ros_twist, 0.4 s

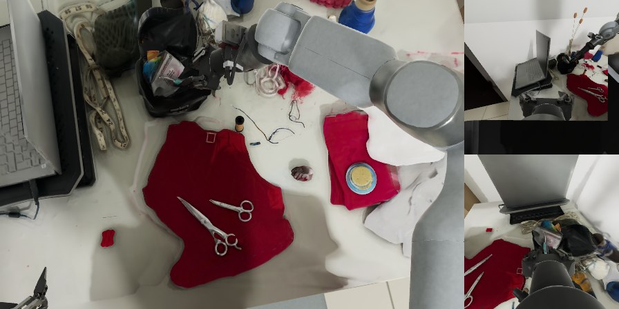R 627 10 95, 13 63 -77, 98 -20 0, 17. L 292 337 208, 78 -20 -59, -26 -97 -1, 89. Camera 159 -9 1215, 25 -5 -97, -18 -98 0

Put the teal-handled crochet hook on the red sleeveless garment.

right_twist: {linear: {x: 0.001, y: 0.003, z: -0.004}, angular: {x: 0.00, y: -0.01, z: -0.01}}
right_gripper: {position: 0.001}
left_twist: {linear: {x: 0.000, y: 0.000, z: 0.000}, angular: {x: 0.00, y: 0.00, z: 0.00}}
left_gripper: {position: 0.089}
